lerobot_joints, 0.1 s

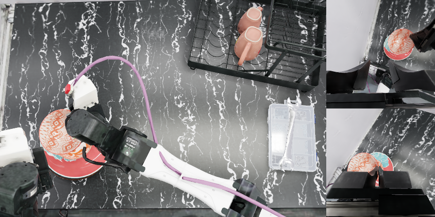R joints 63 134 134 -34 15 27, 317 250 203, 60 59 -54, 56 -79 -24, 4. L joints -15 51 80 -76 -32 -11, 181 344 302, 68 36 -64, 26 -93 -25, 60. Camera 123 39 1025, 25 0 -97, -1 -100 0
{"right_j1.pos": 62.8, "right_j2.pos": 133.9, "right_j3.pos": 133.6, "right_j4.pos": -33.6, "right_j5.pos": 15.2, "right_j6.pos": 27.4, "right_grip.pos": 5, "left_j1.pos": -15.2, "left_j2.pos": 50.9, "left_j3.pos": 79.7, "left_j4.pos": -76.4, "left_j5.pos": -32.4, "left_j6.pos": -11.4, "left_grip.pos": 66}

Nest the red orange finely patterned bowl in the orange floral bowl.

{"right_j1.pos": 63.1, "right_j2.pos": 133.1, "right_j3.pos": 123.8, "right_j4.pos": -25.5, "right_j5.pos": 15.3, "right_j6.pos": 27.5, "right_grip.pos": 0, "left_j1.pos": -15.2, "left_j2.pos": 50.9, "left_j3.pos": 79.7, "left_j4.pos": -76.4, "left_j5.pos": -32.4, "left_j6.pos": -11.4, "left_grip.pos": 67}
